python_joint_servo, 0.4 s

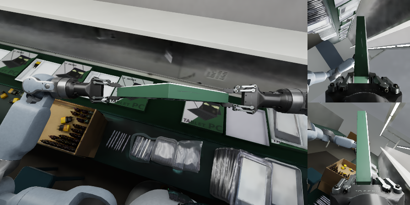R joints -104 -32 78 96 92 32 -64, 409 -48 539, -13 98 -14, 83 18 53, 33. L joints 103 -11 -90 -101 100 15 -77, 353 253 525, 18 -98 4, 83 17 54, 32. Camera 105 75 932, 50 15 -85, 28 -96 0
right.servo_j([-1.810, -0.560, 1.358, 1.668, 1.607, 0.554, -1.124])
right.gripper.move(0.033)
left.servo_j([1.792, -0.193, -1.565, -1.768, 1.751, 0.266, -1.348])
left.gripper.move(0.032)

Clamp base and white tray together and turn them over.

right.servo_j([-1.787, -0.641, 1.483, 1.622, 1.463, 0.647, -1.050])
right.gripper.move(0.021)
left.servo_j([1.741, -0.311, -1.647, -1.795, 1.880, 0.389, -1.313])
left.gripper.move(0.000)
